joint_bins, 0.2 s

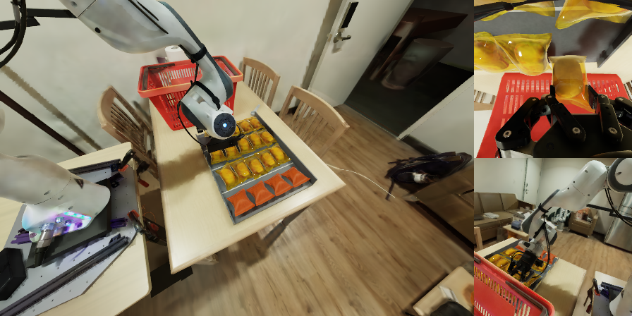R joints 0 31 -1 -123 75 125 -147, 534 146 93, 8 78 -62, -100 10 0, 52. Camera 385 -421 575, 29 53 -80, 88 -48 -1

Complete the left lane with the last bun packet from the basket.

128 129 128 128 127 129 129 151
